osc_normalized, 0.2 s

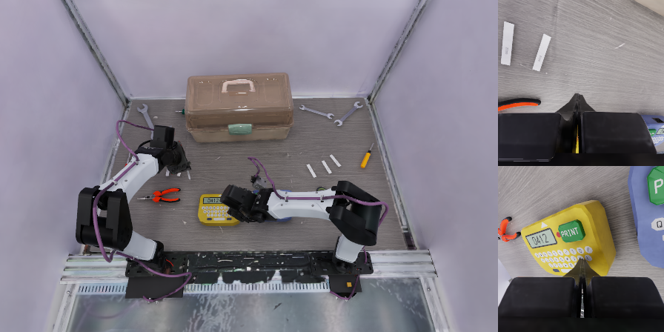R 172 55 59, 47 29 -83, -35 -81 -48, 0. L 337 226 88, 51 -15 -85, 26 -91 32, 0. Camera -171 -9 972, 50 1 -87, -1 -100 -1

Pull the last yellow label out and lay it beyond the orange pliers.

[0.029, -0.058, 0.127, -0.011, 0.004, 0.011, 1.00, 0.046, 0.295, -0.009, -0.273, -0.035, 0.144, 1.00]
